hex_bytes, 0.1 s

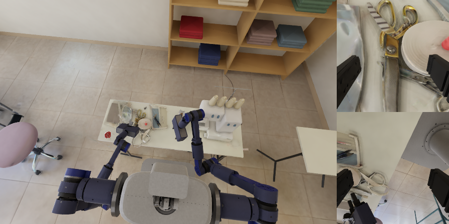R 70 1071 370, -19 98 2, 23 7 -97, 67. L -256 1241 498, 20 70 69, 96 -1 -27, 60. Camera 1312, 2 90 44, 100 -2 0

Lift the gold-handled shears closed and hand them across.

8008008008008008003457FD7F58038078027FB456
